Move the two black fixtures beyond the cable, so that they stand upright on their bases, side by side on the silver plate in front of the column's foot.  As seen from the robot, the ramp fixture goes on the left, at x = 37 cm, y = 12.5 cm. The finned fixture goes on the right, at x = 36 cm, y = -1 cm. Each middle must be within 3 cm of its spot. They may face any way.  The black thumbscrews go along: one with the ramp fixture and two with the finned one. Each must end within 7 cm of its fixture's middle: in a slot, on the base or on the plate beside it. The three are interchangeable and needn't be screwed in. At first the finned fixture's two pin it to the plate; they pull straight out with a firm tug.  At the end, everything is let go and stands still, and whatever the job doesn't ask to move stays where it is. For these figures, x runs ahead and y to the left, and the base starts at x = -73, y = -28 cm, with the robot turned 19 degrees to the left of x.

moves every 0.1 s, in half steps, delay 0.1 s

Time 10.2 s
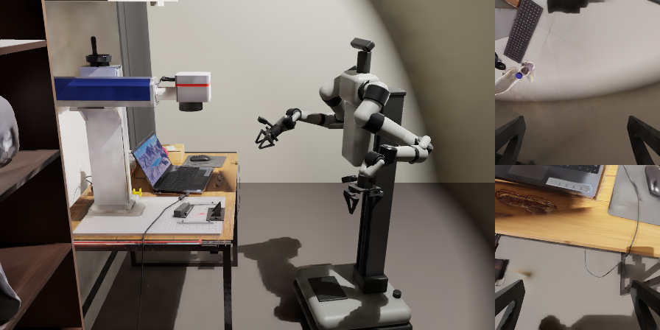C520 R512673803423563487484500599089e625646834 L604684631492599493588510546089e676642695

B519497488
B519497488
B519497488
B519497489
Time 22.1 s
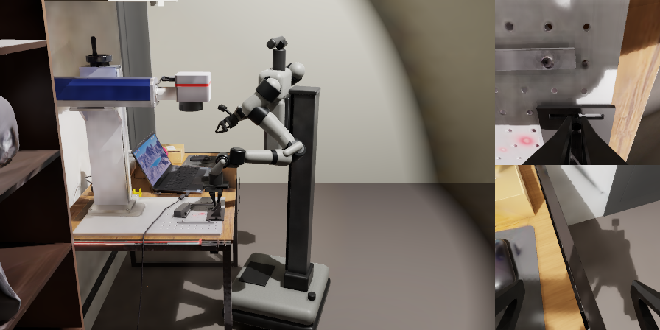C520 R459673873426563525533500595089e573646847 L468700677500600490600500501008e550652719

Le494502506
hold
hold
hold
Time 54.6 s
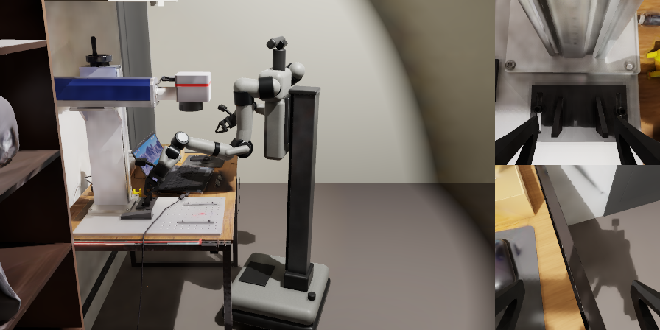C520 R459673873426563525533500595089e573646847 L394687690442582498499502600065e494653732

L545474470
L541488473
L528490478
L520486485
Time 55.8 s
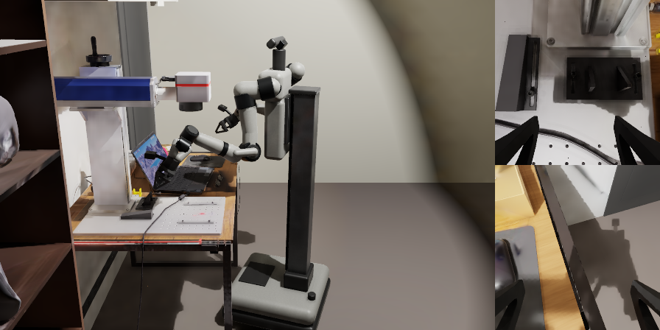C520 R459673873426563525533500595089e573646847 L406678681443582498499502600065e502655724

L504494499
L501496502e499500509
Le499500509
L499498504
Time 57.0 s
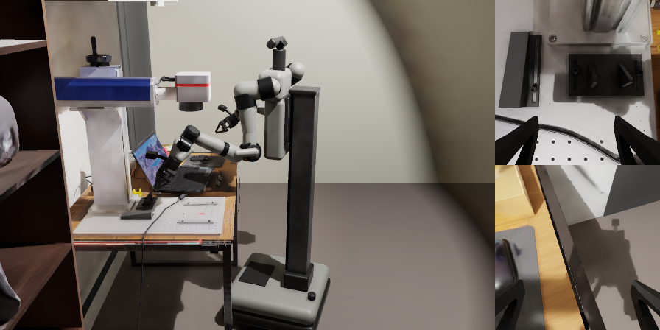C520 R459673873426563525533500595089e573646847 L407678680444582498500502600065e502655724

hold
hold
hold
hold
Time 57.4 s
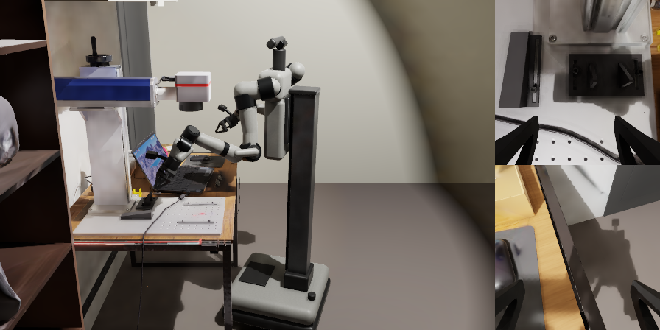C520 R459673873426563525533500595089e573646847 L407678680444582498500502600065e502655724

hold
hold
hold
hold
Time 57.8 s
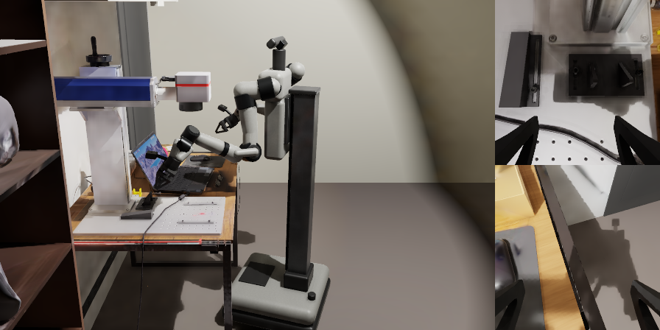C520 R459673873426563525533500595089e573646847 L407678680444582498500502600065e502655724

done
